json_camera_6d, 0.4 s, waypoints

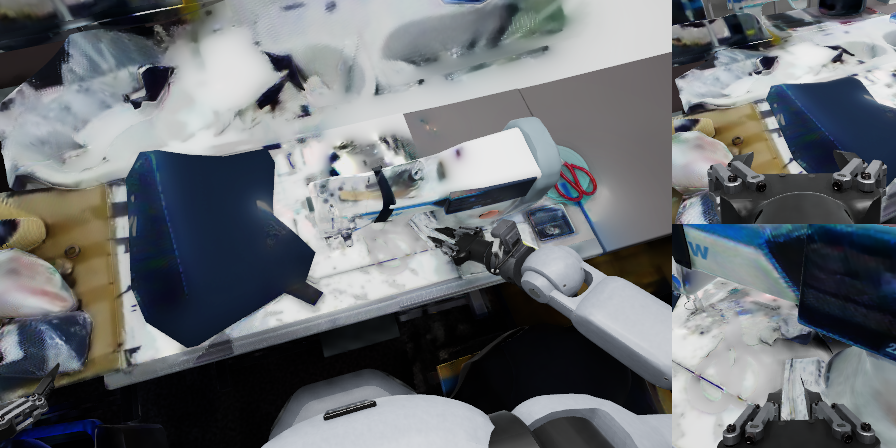R 225 24 989, -50 -23 83, 72 -65 25, 26. L -481 218 676, 7 -55 83, 99 11 -1, 90. Camera 966, 0 -37 -93
{"right": {"position": [0.225, 0.024, 0.989], "rotation": [-0.483, -0.727, -0.488, 0.719, -0.647, 0.254], "gripper": 0.026}, "left": {"position": [-0.481, 0.218, 0.676], "rotation": [0.086, -0.828, -0.554, 0.994, 0.108, -0.007], "gripper": 0.090}}

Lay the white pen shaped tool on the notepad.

{"right": {"position": [0.224, 0.025, 0.991], "rotation": [-0.485, -0.729, -0.483, 0.719, -0.647, 0.254], "gripper": 0.025}, "left": {"position": [-0.481, 0.218, 0.676], "rotation": [0.086, -0.828, -0.554, 0.994, 0.108, -0.007], "gripper": 0.090}}
